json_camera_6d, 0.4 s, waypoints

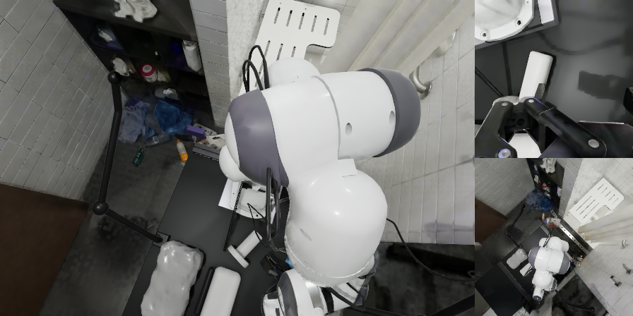R 128 337 789, -13 -11 99, 80 57 17, 84. Camera 1390, 0 -30 -95
{"arm": {"position": [0.128, 0.337, 0.789], "rotation": [0.584, -0.812, -0.013, 0.801, 0.574, 0.169], "gripper": 0.084}}

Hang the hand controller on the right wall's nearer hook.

{"arm": {"position": [0.047, 0.295, 0.785], "rotation": [0.709, -0.684, -0.168, 0.692, 0.722, -0.020], "gripper": 0.084}}
